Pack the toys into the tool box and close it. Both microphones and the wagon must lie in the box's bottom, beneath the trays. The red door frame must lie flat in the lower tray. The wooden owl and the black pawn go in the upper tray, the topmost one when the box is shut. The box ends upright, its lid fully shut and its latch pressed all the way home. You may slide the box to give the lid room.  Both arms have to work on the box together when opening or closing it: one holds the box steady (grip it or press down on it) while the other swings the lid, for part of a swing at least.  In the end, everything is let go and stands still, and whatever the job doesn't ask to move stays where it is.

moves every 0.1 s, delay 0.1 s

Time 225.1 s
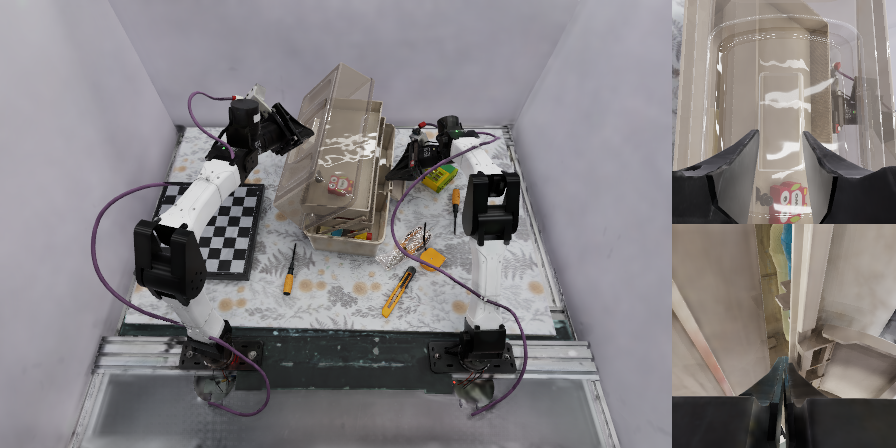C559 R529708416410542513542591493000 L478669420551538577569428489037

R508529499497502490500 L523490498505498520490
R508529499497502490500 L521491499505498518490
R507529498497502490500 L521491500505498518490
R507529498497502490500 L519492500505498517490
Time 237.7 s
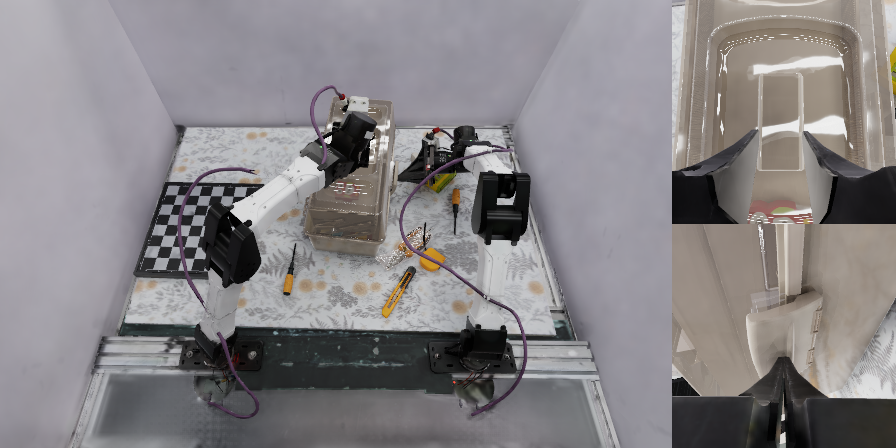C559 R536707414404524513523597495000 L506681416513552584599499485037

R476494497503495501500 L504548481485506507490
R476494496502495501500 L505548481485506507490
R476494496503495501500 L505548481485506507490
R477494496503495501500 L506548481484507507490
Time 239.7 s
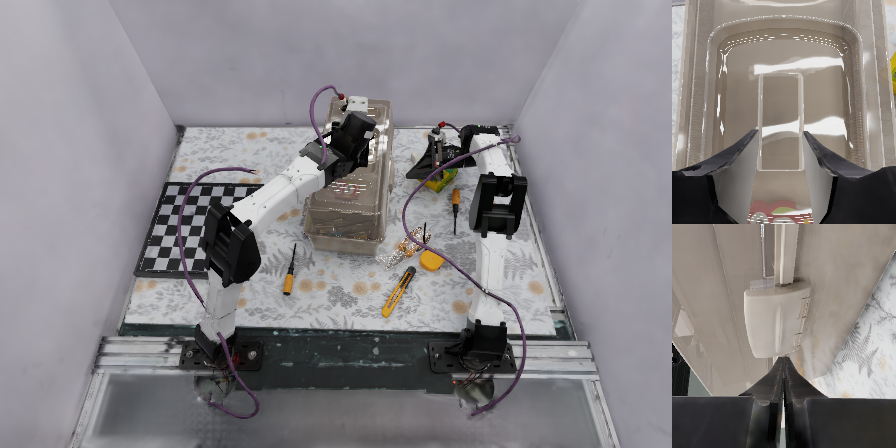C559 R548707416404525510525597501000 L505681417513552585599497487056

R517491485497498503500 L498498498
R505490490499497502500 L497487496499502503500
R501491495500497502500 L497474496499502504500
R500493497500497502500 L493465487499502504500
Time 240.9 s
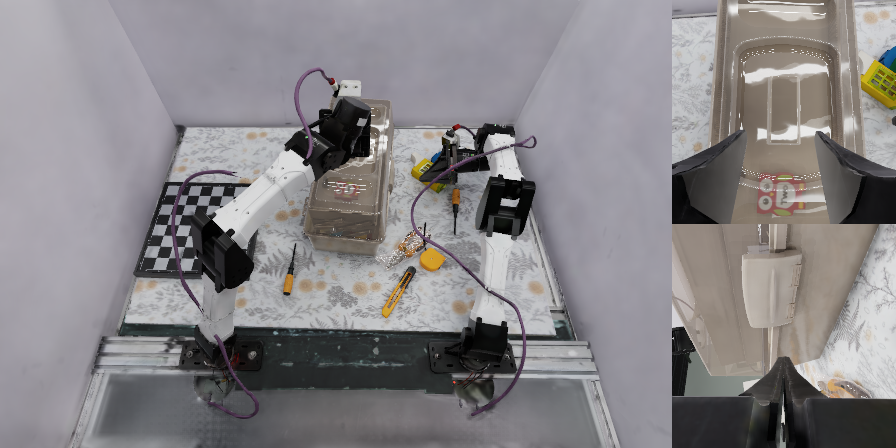C559 R553706413404524511525597503000 L502665410515549586599494486058

R500495497495499502500 L486496482497501506500
R500495497495499502500 L485495482498501506500
R500495497495499502500 L485492481498501506500
R500496497496498502500 L485491482499500505500
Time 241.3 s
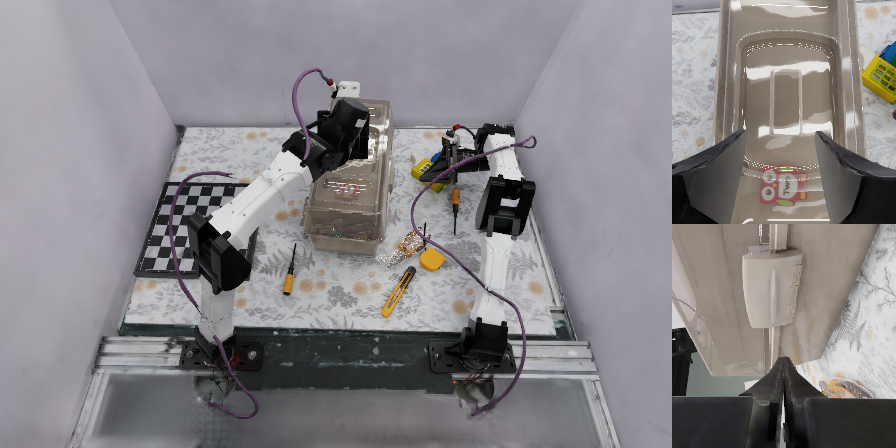C559 R553706413404524511524597502000 L501665408514551585599495486058

R500496497496498501500 L487492485499500505500
R500497496496498501500 L488494487499500505500
R500497496496498501500 L488496489499500505500
R500497496497498501500 L488495489499501505500
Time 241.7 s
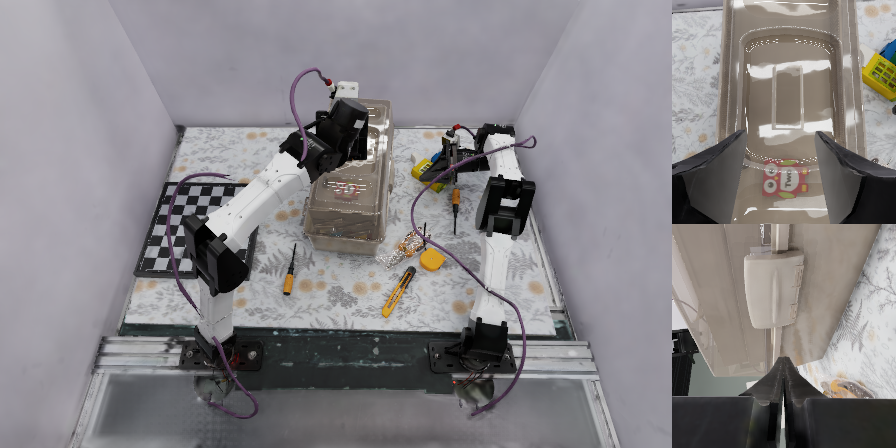C559 R553706413403524511524597502000 L501664407514551585599495487058

R500497496497498501500 L489495489499501505500
R500497496497498501500 L490495490500501504500
R500497496497498501500 L493497493500501504500
R500497496497498501500 L496501497500501503500
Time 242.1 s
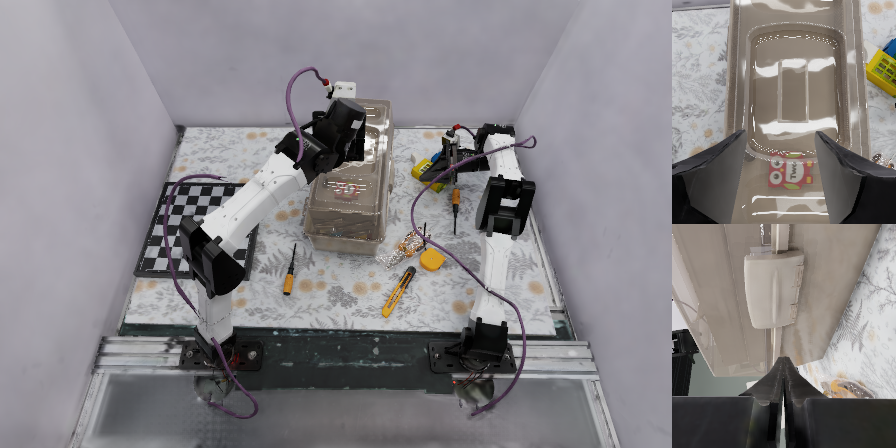C559 R553706413403523511524597502000 L498662404513551585599496487058

R500497496497498501500 L499503501
R500497496496498501500 L501505502
R500497496497498501500 L501504502
R500497496496498501500 L501503502
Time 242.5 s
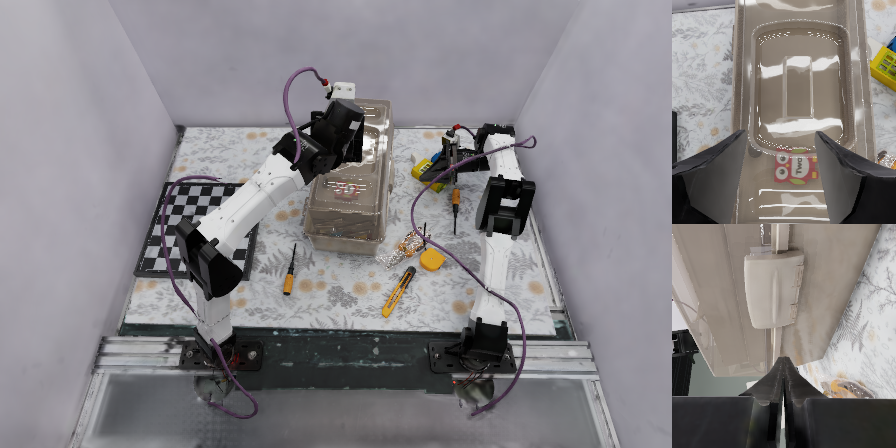C559 R553706413403523511524597502000 L498662404513552585599499486058

R500497496496498501500 L502503502
R500497496496498501500 L502502502
R500497496497498501500 L502502502
R500497496496498501500 L501502502
R500497496496498501500 L502502502
R500497496496498501500 L501502502
R500497496496498501500 L502502501
R500497496497498501500 L502502501
R500497496496498501500 L502502501
R500497496496498501500 L502502502
R500497496496498501500 L502502501
R500497496496498501500 L502502501
R500497496496498501500
R500497496496498501500
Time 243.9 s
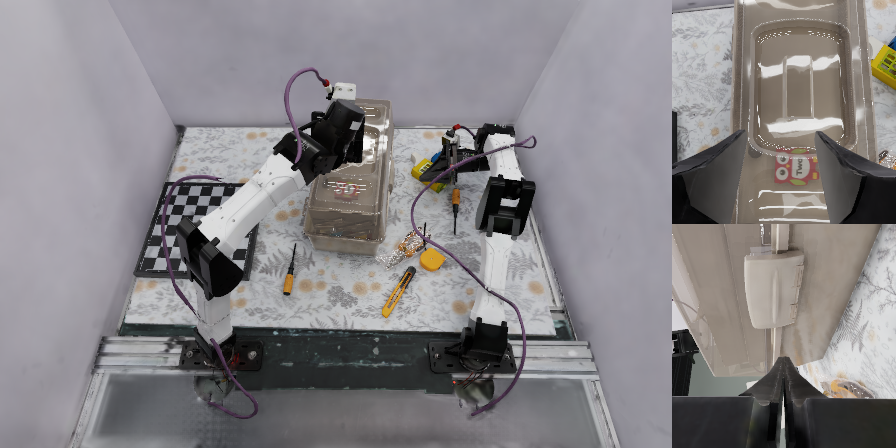C559 R553706413403523511524597502000 L498662404513552585599499486058

R500497496496498501500
R500497496496498501500
R500497496496498501500
R500497496496498501500
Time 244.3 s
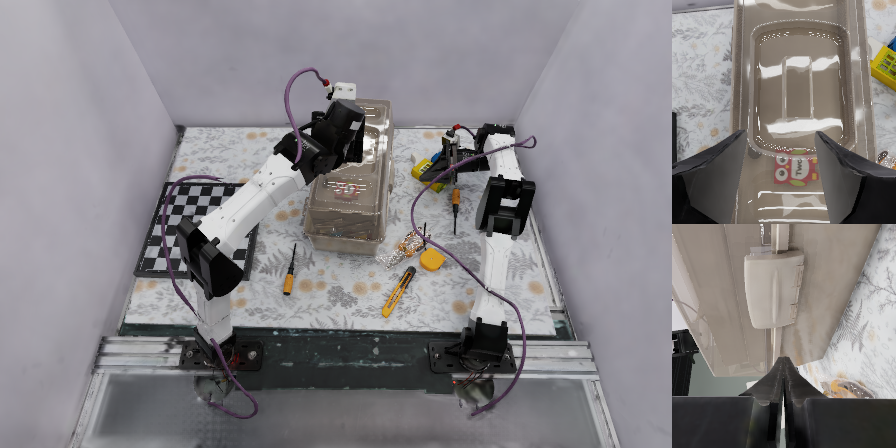C559 R553706413403523511524597502000 L498662404513552585599499486058

R500497496496498501500
R500497496496498501500
R500497496496498501500
R500497496496498501500
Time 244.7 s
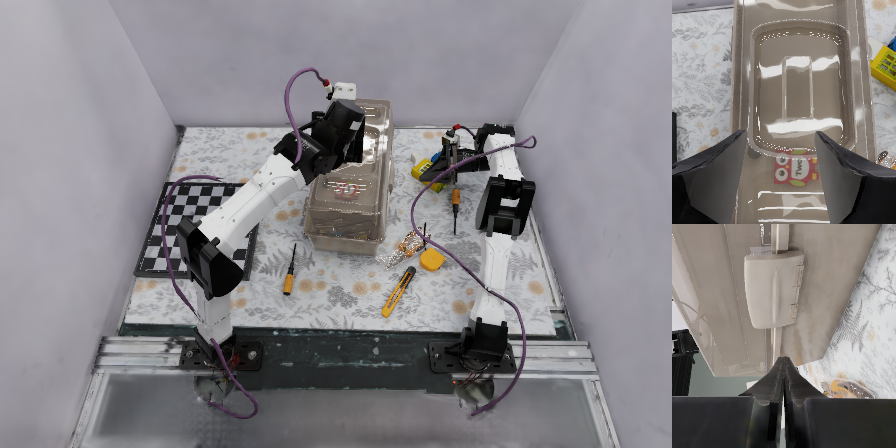C559 R553706413403523511524597502000 L498662404513552585599499486058

R500497496496498501500
R500497496496498501500
R500497496496498501500
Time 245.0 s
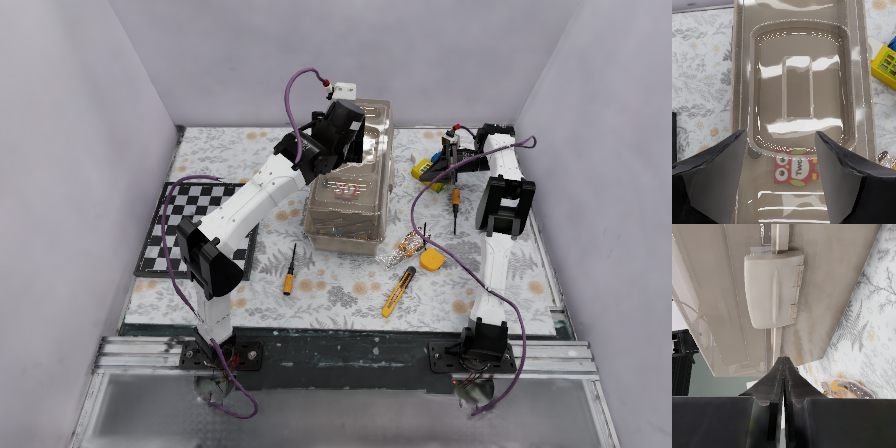C559 R553706413403523511524597502000 L498662404513552585599499486058

done
